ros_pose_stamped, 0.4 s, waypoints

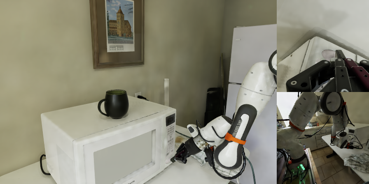R 677 -20 51, 66 17 -73, -45 87 -21, 0. Camera 232 736 595, 65 -73 -22, -74 -67 -1
pose: {position: {x: 0.6768, y: -0.0199, z: 0.0514}, orientation: {x: -0.255, y: 0.894, z: -0.011, w: 0.368}}
gripper: {position: 0.0005}

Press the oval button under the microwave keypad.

pose: {position: {x: 0.6865, y: -0.0201, z: 0.0465}, orientation: {x: -0.259, y: 0.898, z: -0.019, w: 0.356}}
gripper: {position: 0.0000}
